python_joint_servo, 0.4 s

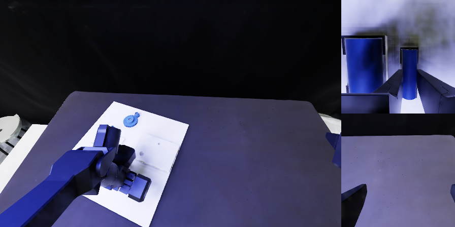R joints 0 70 73 -43 1 1, 354 -253 274, 77 -2 -64, -2 -100 0, 86. L joints 3 93 55 -42 3 20, 303 258 30, 17 -5 -98, -30 -95 0, 11. Camera 178 94 543, 62 6 -78, 8 -100 -2
right.servo_j([-0.007, 1.217, 1.274, -0.754, 0.015, 0.012])
right.gripper.move(0.086)
left.servo_j([0.053, 1.632, 0.961, -0.738, 0.057, 0.357])
left.gripper.move(0.011)

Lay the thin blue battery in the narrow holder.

left.servo_j([0.052, 1.632, 0.962, -0.741, 0.057, 0.357])
left.gripper.move(0.026)
